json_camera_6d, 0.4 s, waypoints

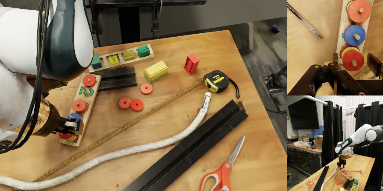R -197 89 567, 8 34 94, 99 7 -11, 50. Camera 601, 0 -46 -89
{"arm": {"position": [-0.197, 0.089, 0.567], "rotation": [0.097, -0.940, 0.327, 0.992, 0.065, -0.108], "gripper": 0.050}}

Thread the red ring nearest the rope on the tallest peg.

{"arm": {"position": [-0.197, 0.088, 0.563], "rotation": [0.098, -0.938, 0.333, 0.992, 0.065, -0.109], "gripper": 0.050}}
